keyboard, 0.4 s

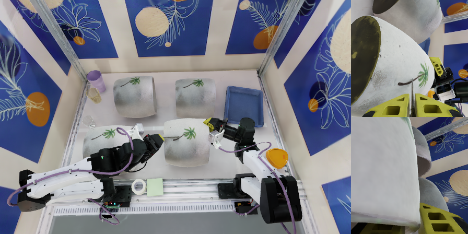R 118 785 420, -88 11 46, 10 -91 41, 10. L -75 715 315, 58 46 67, 51 -85 14, 4. Camera 988, -2 86 50, 100 2 0

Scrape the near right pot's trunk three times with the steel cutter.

R> x4 L> a32 f9 s7 i1 q1 l4 x4
